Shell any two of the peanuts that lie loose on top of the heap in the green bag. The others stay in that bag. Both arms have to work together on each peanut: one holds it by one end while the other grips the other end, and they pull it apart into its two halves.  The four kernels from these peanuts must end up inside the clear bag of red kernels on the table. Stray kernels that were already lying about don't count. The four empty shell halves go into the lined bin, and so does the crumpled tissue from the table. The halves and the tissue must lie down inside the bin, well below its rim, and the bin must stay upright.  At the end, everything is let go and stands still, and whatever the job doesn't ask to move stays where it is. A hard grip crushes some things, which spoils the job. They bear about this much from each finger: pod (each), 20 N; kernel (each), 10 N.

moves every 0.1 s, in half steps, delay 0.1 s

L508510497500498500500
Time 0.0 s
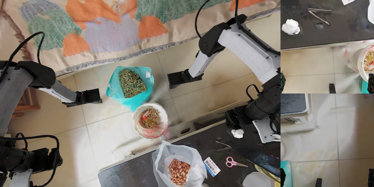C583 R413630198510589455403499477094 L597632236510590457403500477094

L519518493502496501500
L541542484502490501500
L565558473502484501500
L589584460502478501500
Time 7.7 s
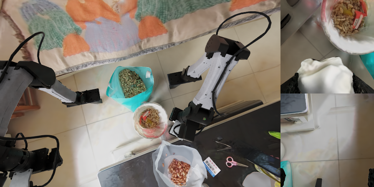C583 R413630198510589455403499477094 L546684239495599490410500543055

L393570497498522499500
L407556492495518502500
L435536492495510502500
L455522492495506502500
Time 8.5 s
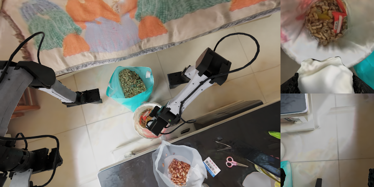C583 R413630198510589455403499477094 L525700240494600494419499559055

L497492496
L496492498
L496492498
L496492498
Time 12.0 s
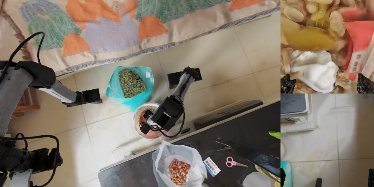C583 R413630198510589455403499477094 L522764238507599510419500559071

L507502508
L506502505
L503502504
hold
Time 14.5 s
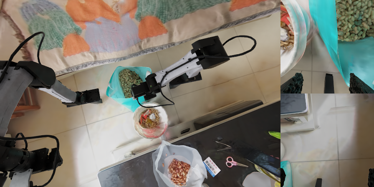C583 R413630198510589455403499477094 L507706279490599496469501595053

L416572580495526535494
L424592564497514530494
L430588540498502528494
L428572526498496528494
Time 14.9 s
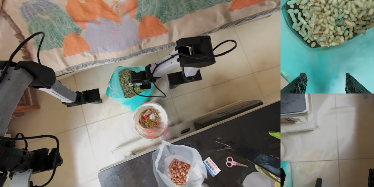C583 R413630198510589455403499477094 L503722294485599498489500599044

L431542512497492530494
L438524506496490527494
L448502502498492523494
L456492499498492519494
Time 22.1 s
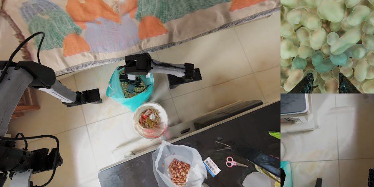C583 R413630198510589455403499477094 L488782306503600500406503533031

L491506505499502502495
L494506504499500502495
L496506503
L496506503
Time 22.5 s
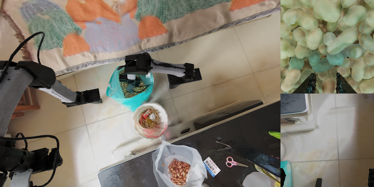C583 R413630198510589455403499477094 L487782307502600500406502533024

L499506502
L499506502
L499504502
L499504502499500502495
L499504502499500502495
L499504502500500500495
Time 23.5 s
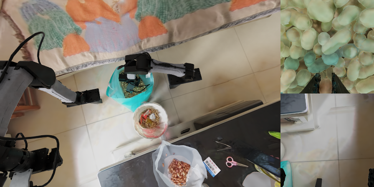C583 R413630198510589455403499477094 L486782307501600500406501534015

L507504499
L507504499501500498507
L507504499
L507504499
L507504499
L507504499
L507504499
L507504499
L507504499
L507504499
L507504499
L507504499
L507504499
L507504499
L507504499
L506498501
L507492499
L508468497
L510444498
L514400493497496501500
L501358489496494505500
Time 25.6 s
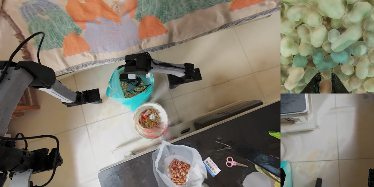C583 R413630198510589455403499477094 L490781307505600499406504534015

L478320485487490514500
L475306477479484517500
L498322471472482513500
L521342465468478507500
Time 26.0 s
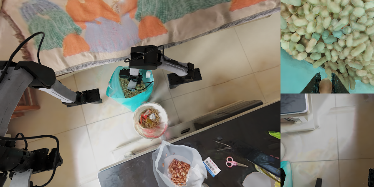C583 R413630198510589455403499477094 L489758307498600496405500530015

L528380464471480502500
L525408465476482500500
L518438471483488499500
L516456475486492498500
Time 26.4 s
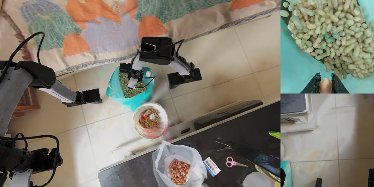C583 R413630198510589455403499477094 L490743305496599486403499523015

L512464479489494499500
L506466483491496500500
L503466484493496501500
L502466486493498501500
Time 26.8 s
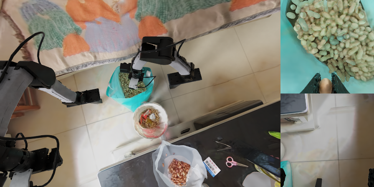C583 R413630198510589455403499477094 L492742304498599483402502521015

L500468487494498504500
L498476490
L499488493
L500498496
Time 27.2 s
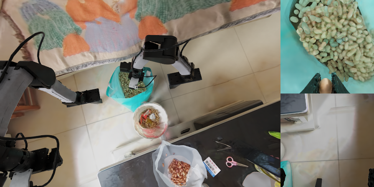C583 R413630198510589455403499477094 L492738302497598481402501521015

hold
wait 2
L500490500504498502500
L498478499505496503500
R510502498498496499500 L497446496511490510500
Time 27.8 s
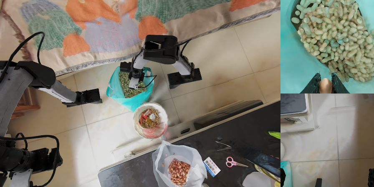C583 R413630198510589455403499477094 L493737302497598480402501521015

R517502497496494500500 L493420492517484515500
R542504491487484499495 L498390481524474520500
R563506488481478498495 L503372475529468522500
R590504482471468495491 L519364458529460527500
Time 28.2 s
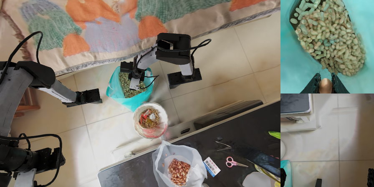C583 R417632197512589455404499472091 L491723299488598484401490512015

R608496476461462493494 L532362445529454529500
R629494465453454491490 L547374423521446530500
R642492456448450489492 L555386406516440532500
R651488451442448486488 L562402390510436531500
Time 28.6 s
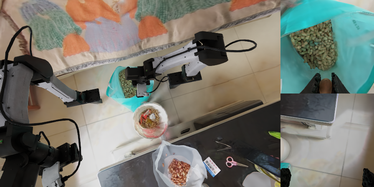C583 R435636196525583450413496450080 L495698285473595486406470484015

R654484448439446485492 L566408378504434533500
R657476447437444484489 L567412370500434533500
R660468446435442483492 L566414368497436536500
R668470448436440481489 L570414365490438535500
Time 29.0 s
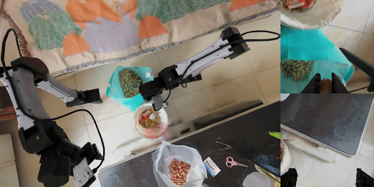C583 R458640192544570443431486429066 L508682263465589471426455450015

R673482451440436483492 L565410360486440535500
R675486456441434484488 L563402355479444536500
R675480460440432483492 L560392347473446538500
R674476467438432482489 L559388340467448538500
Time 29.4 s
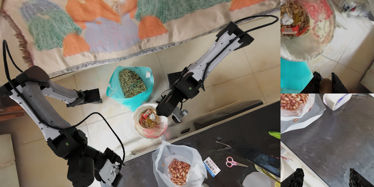C583 R482644185563555446453472416051 L526673241472584453455445430015

R674472473437430479493 L553384329462450540500
R672464472435430479491 L550392318459454536500
R668450470434430476494 L549404311461458532500
R659450472435430474494 L548418306461464528500
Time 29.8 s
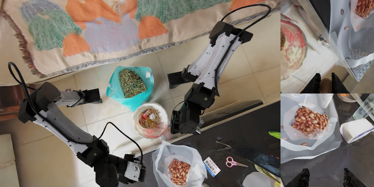C583 R506650180580544459479456413039 L541663219483575437485434426015

R648460476438430478500 L548422302460470525500
R628476480443432480500 L544434306459476521500
R614486483449436483500 L541440314461482517500
R592492492456444486500 L530444337462488515500
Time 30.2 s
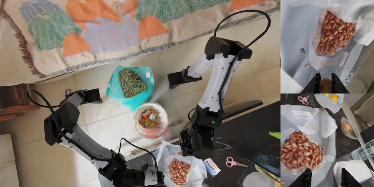C583 R528650172593529476501436423036 L552661195493570429504429430015

R574494497462452487500 L525444357463492514500
R551496504471462491500 L512446389468496512500
R537498506479470493500 L505446410469500510500
R520502509486480496500 L496450432473502510500
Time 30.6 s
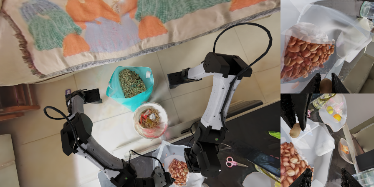C583 R539650169597522491511424436036 L558660179498565424511425435015

R511506510495486497500 L492454446476504509500
R507510510498490499500 L492456452477504507500
R507510508500492500500 L491458454477506507500
R506510505500492500500 L491460454479506508500
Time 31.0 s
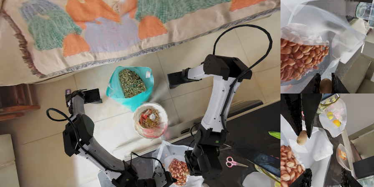C583 R540649170598520494513421440036 L558659177498564423512424436015

R506510505500492500500 L491460454479506508500
R505510504 L490462460480506506500
R503508504 L491468472482504505500
R502504501 L491474481488504503500
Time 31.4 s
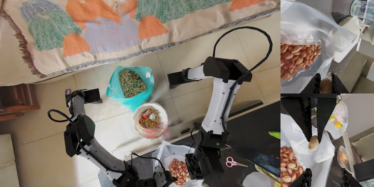C583 R541650170598520497514421440036 L558657173496560420513421440015

L495482487490502502500
L499490493
hold
hold
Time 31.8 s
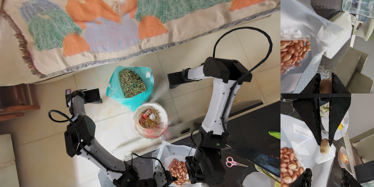C583 R541650171598520498515421440036 L557654171494555417514418444015

L501506503
L501508503
L501506503
L501506503
L501506503
L501508503
L501506503
L501506503
R506500501 L501506503
R513502500496500498500 L501506503
R527506499493496497500 L501506503
R541510502490494498500 L501506503
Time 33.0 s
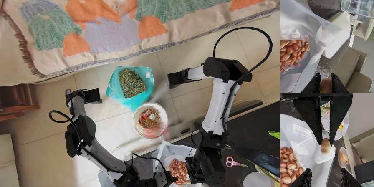C583 R542650170598520498515421441036 L557654171494555417514418445015

R548510507491494496500 L501506503
R547508513493492497500 L501506503
R540504514495494496500 L501506503
R535500510497496496500 L501506503
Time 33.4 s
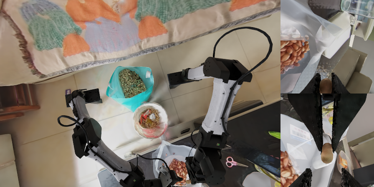C583 R548652170598518500515418444036 L557654171494555417514418445015

R524500509 L501506503
R520500509 L501504503
R514502509
R510502507
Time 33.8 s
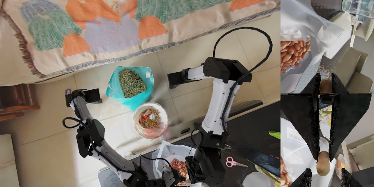C583 R551652170599516502514417446036 L557654171494556417514418444015

R508504506503500499495
R508504506503500499495
R508504506503500499495
R506502505503500499495
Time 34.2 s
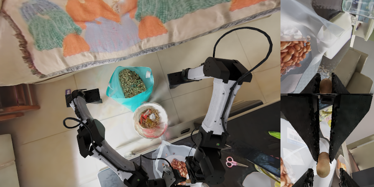C583 R552653170599516502515417446031 L557654171494556417514418444015

R505498504501500498495
R502496501501500498495
R501496498
R499496497
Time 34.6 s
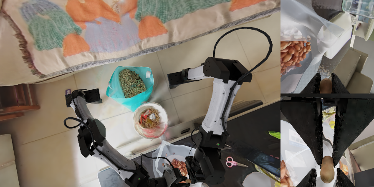C583 R552653171599516503515418445025 L557654171494556417514418444015

R499496497
R499496497
hold
R499500497498500499495
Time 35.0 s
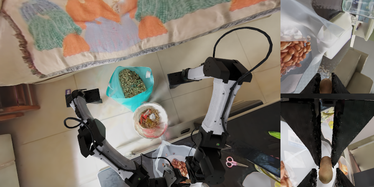C583 R552653171599516503515418445024 L557654171494556417514418444015

R499500497500502500495
R499500497500502500495
R499500497499500502495
R499500497499500502495
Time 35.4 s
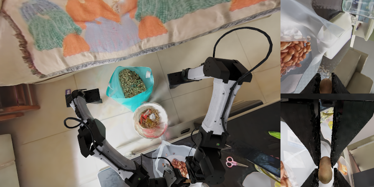C583 R553653171599516503514418445018 L557654171494556417514418444015

R499500497499500502495
hold
hold
hold
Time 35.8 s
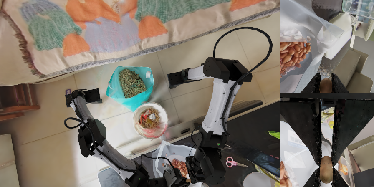C583 R553653171599516503515418445015 L557654171495556417514418444015

R498498499498502499507
hold
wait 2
R497498501
R496498500 L500500500
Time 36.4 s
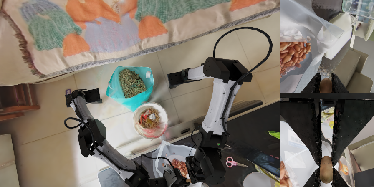C583 R553653171599516503515418445015 L558654171495556417514418444015

R493498501 L504500500
R489498499 L507500499
R487494500 L510500498
R486490502504500502500 L512496497496502498500
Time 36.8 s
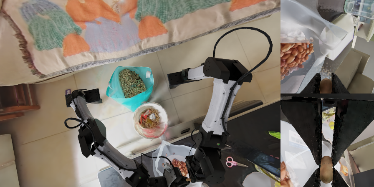C583 R553654172599515503514417446015 L558656172495557418513419443015

R484492501522510506500 L516500494493508490500
R482494500540520508500 L519504493491514482500
R482494496564534510500 L522510490487522472500
R483488490579546510500 L527508484480528462500
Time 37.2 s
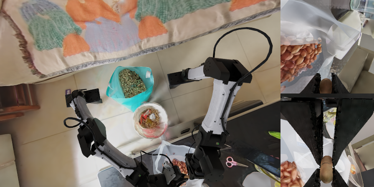C583 R552658174598518503516424437015 L557660173491559420506420440015

R484482486588552510500 L531506481476530456500
R481478484592556512500 L533510480475532453500
R477480483588558515500 L530512479477534450500
R474484486583560517500 L520514476478536448500
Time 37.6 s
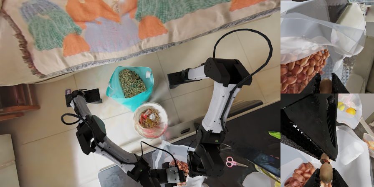C583 R552663173596528491504454411015 L561664174490557419481418445015

R475494497571560522500 L495506469477544445500
R477500507562558527500 L482504467477548441500
R482496516555556528500 L480502467476548438500
R482490516549556527500 L478502466476550438500
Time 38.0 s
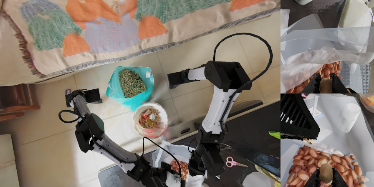C583 R548669170585546476481485403015 L562669172488557418451425455015

R476496513548556529500 L477502465476550438500
R473514511548558534500 L475500464476550438500
R473538511545550532500 L477492465476544447500
R471570515544542534500 L476484467476538458500
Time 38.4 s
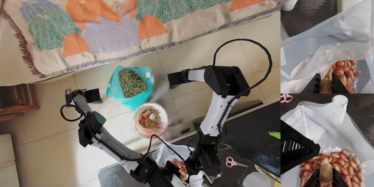C583 R548662171574558465459498409015 L561674171486558420423443472015

R469584519537528530500 L478472468477526474500
R473566516527518523500 L479466468478516485500
R479542517517510515500 L481464469481510493500
R490518513510506507500 L482466472483508499500
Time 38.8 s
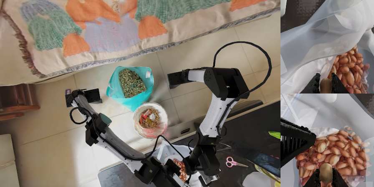C583 R545670172562570465447505415015 L560675170485558420413454483015

R496510509507504503500 L484468473484506501500
R498510510507504503500 L484468473484506501500
R498508510505502503500 L485468475486504502500
R501504507 L489474482488504501500
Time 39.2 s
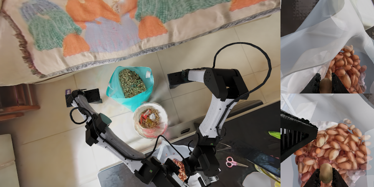C583 R544671173560572466445506416015 L559674168484556418412455486015

R502504505 L494482489493502501500
R501502503 L498494495
R502502501
L502504501
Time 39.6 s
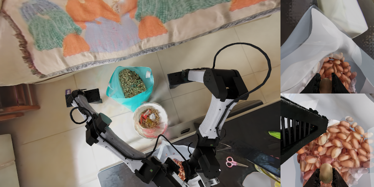C583 R544671173560573467445507417015 L558671166482552416412454490015

L501504503
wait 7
R495494502 L501496512504500497500
R488488503 L503490521504502495500
R471468511500502500500 L503472550510504487500
R456442515 L504454577516508481500
R435390521492504489500 L491438613522518471500
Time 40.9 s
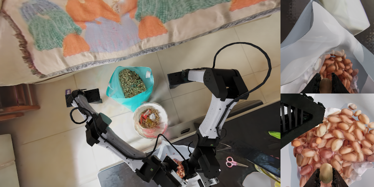C583 R542677175556577469445507417015 L558670168482554418411456490015

R424340522485504480500 L481442639529526463500
R411330525480502473500 L458478661541538455500
R410342522475500468500 L442508672550546449500
R399392523471496467500 L429534676555554444500
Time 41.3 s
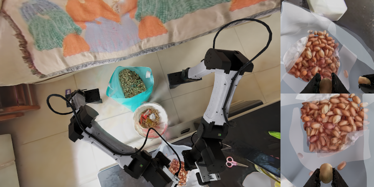C583 R530666183557576468444507417015 L551658185478563425405470502015

R397426527470492466500 L424540677556560442500
R401448533467488462500 L430556673553560443500
R413440535462484458500 L440566666550556444500
R432430528461482455500 L457598650545548450500
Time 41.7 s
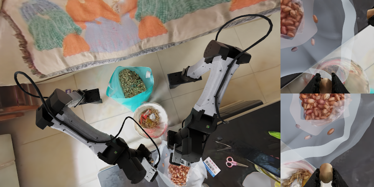C583 R510665190562570464445505417015 L533664208474583451406488531015

R446424521460482457500 L467620632541542455500
R466424511467484462500 L484666605536530461500
R479432508471486471500 L496702589534522465500
R492436503478488476500 L504714557523514473500
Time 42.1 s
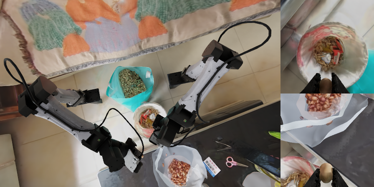C583 R500663195571558460449504414015 L522682227479594474415496552015

R495444502482490483500 L501704527508508484500
R496448500485494484500 L498692499497504492500
R493452501486494487500 L495688482490500498500
R491454500488496488500 L492680470487500500500
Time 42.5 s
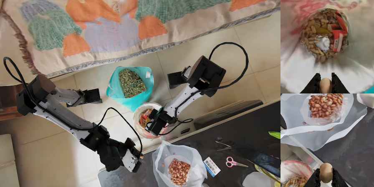C583 R501661195575553460451502413015 L522716235487598488418496557015

R490456502488496488500 L488676464485500500500
R493460501489496490500 L489660462485500500500
R497474501493496492500 L488644459485498500500
R500492500 L485610456484498501500
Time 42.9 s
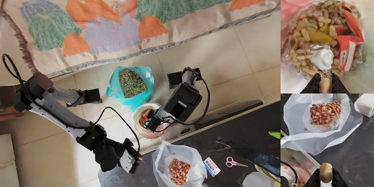C583 R500656195578548459453501412015 L521747234488599488418497557015

L487586461487498500500
R500506500 L498554475490498498500
R500504500 L507538490494498495500
R500504500 L515520500496498494500
